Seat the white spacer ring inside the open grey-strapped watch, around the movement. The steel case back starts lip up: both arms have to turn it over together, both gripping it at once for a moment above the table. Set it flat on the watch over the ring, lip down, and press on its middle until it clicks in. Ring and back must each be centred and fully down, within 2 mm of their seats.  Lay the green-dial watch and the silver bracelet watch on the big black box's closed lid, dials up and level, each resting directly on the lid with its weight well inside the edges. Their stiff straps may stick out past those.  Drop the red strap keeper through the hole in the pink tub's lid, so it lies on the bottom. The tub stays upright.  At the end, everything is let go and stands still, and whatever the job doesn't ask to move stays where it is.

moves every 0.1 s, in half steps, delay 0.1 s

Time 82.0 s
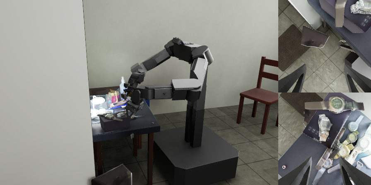C520 R482668662469587461417495555052e494629757 L490668601470594516546500589071e581614588

hold
hold
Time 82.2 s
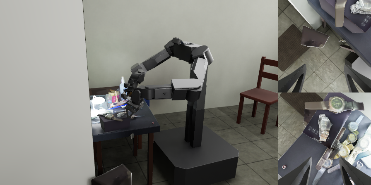C520 R482668662469587461417495555052e494629757 L490668601470594516546500589071e581614588

done
